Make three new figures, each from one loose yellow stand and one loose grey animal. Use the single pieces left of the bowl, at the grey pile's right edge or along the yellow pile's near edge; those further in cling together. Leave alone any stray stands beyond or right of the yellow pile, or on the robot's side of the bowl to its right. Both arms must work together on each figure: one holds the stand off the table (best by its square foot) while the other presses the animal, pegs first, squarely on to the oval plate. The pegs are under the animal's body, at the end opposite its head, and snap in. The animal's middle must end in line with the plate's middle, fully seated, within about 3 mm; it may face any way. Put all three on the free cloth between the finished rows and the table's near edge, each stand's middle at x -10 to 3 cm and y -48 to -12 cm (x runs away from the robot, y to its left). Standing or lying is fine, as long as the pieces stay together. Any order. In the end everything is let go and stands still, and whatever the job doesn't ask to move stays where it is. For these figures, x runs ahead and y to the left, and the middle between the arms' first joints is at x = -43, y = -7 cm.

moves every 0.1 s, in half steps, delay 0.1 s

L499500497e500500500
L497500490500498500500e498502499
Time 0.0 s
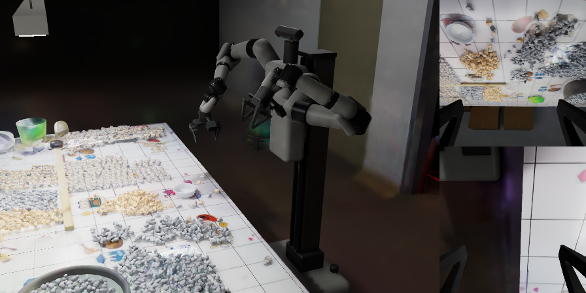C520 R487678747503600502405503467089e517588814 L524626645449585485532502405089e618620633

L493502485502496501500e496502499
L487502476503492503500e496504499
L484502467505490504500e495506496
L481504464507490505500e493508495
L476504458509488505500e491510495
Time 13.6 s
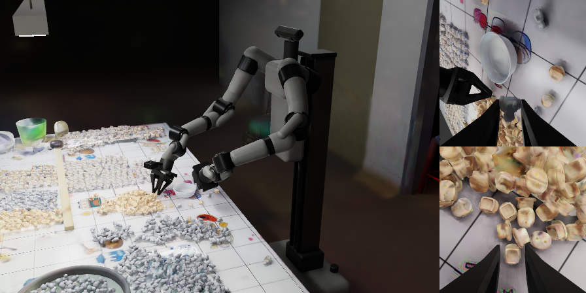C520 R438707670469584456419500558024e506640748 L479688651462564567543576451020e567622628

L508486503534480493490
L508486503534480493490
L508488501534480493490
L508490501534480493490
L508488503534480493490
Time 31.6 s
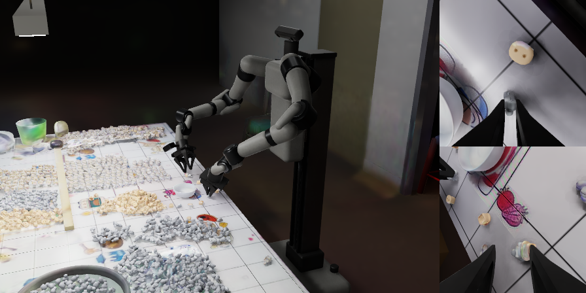C520 R468701716521568430428559535033e517642800 L490707668478590537584537459010e570611626

R493458483501498509500 L503452497511494493491
R485456463504498520500 L504450489521486488491
R487468440503498522500 L507464486524486487491
R489478427501498522500 L508476482523488489491
R496488439503496516500 L508484488518492489491
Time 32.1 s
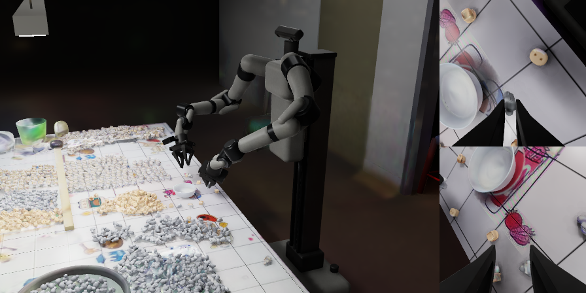C520 R464693707511573432419546536033e516643796 L489697668479584550589538474010e572608625

R496492439503496516491 L509490493518492489491
R488494432502498518491 L512490496521492488491
R491494433501500515495 L511490493518492489491
R491496433501498515500 L510490491518490489491
R486498430503498516500 L509490493521490488491
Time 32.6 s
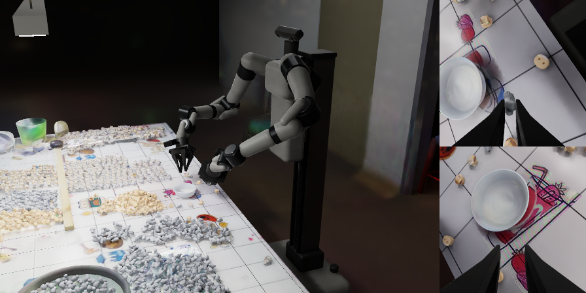C520 R463693692503576435413533536023e513646784 L490694667480576561593534488010e572609625

R489498433501498515500 L510492491518492489491
R491494429499498515500 L511492493520492490491
R487500428501500515500 L508490494523490489491
R489502435500500513500 L510492491518492489491
R493498430499498515500 L509492493520492490491
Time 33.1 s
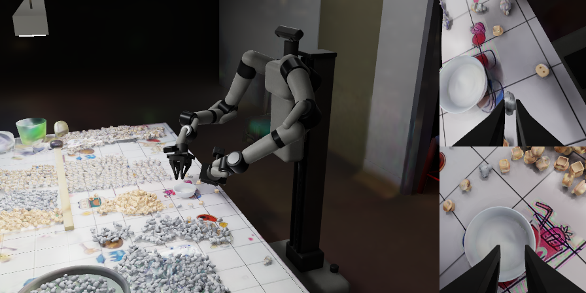C520 R461695675494577437409522535023e511647771 L491692665480566572596527502010e573611625

R487504428500498517500 L508488494522492491491
R491504433500498513500 L508492494520492490491
R494502437501498511500 L507490498520492492491
R489504445500500513500 L505488498517492493491
R494504451499498510500 L505490498515494493491
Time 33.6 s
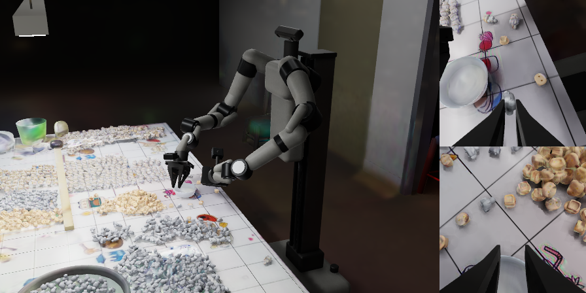C520 R458697661485578439407509535023e510646759 L491690664477554581597519514010e574613625

R497504461499498508500 L506492496513496494491
R496500475 L506494496508498496491
R499502478501500504500 L506490502510498497491
R496506482500500506500 L504486501511498498491
R498506482 L506490500510498497491
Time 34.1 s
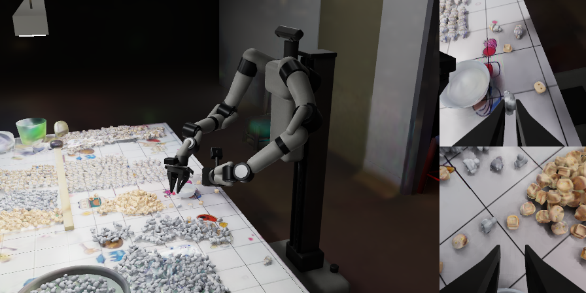C520 R457699655481577439406504534023e510645753 L492688664476548585597514519010e574614625

R499504485501498504500 L505492498508498496491
R498504489 L506492500508498496491
R498502487499500504500 L504492499506498496491
R498502489 L507494498506498496491
R499504489499500504500 L507494498506498496491
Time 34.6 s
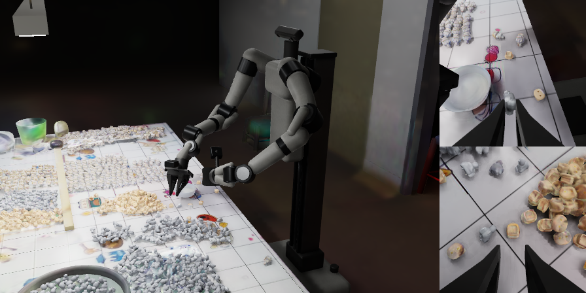C520 R457700652479577440406501534023e510645750 L491687664475544586597511523010e575615625

R499504491 L506496500
R500502494 L506498500
R501500496 L506498500
L506498500
L504498499
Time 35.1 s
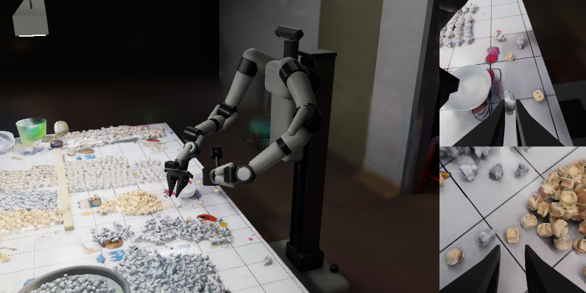C520 R456701651478577440406500534023e510644749 L492686664475543587597509524010e575614625

hold
hold
hold
R498508493
R496514486
R494516485
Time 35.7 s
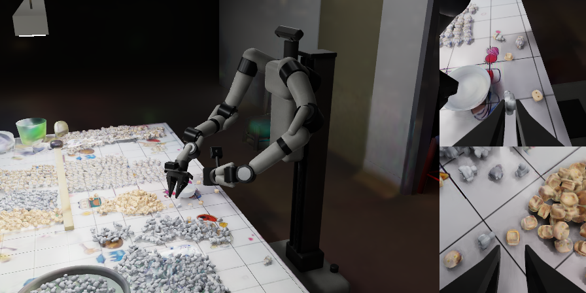C520 R456703650478577440406499534023e510644748 L492686664475543587597509524010e575614625

R495510483
R495504490
R495500490
R494502492
R494504494
